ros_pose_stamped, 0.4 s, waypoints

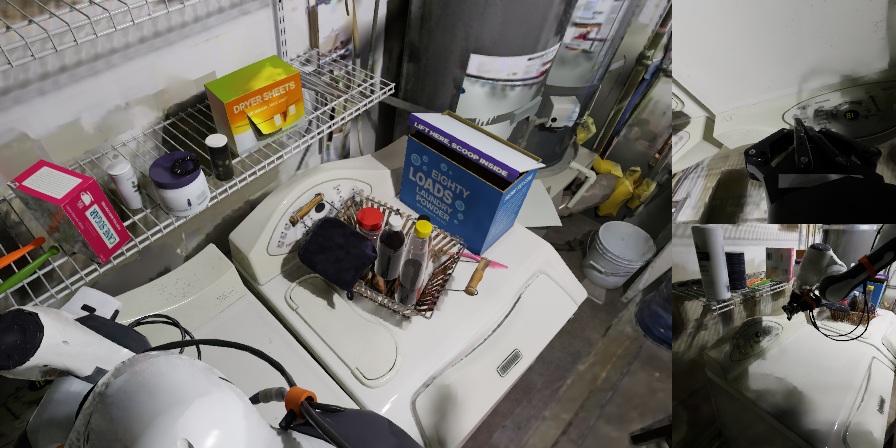R 671 61 156, 37 -13 -92, 31 95 -1, 0. Camera 138 -9 908, 48 -45 -75, -68 -73 0
pose: {position: {x: 0.6705, y: 0.0610, z: 0.1563}, orientation: {x: 0.153, y: 0.967, z: -0.038, w: 0.198}}
gripper: {position: 0.0002}

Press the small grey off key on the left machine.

pose: {position: {x: 0.6962, y: 0.0591, z: 0.1487}, orientation: {x: 0.168, y: 0.961, z: -0.038, w: 0.217}}
